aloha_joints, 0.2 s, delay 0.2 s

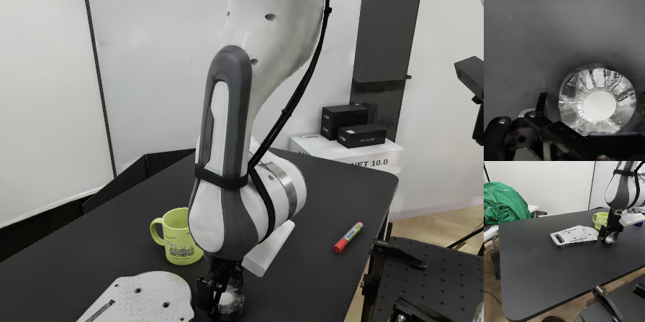R joints -11 34 0 -145 4 180 -14, 412 -84 9, 0 0 -100, 1 100 0, 88. Camera 155 371 540, 40 -82 -42, -90 -44 0
[-0.191, 0.593, 0.007, -2.538, 0.078, 3.150, -0.245, 1.00]

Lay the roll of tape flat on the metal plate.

[-0.191, 0.594, 0.008, -2.536, 0.080, 3.150, -0.245, 0.51]
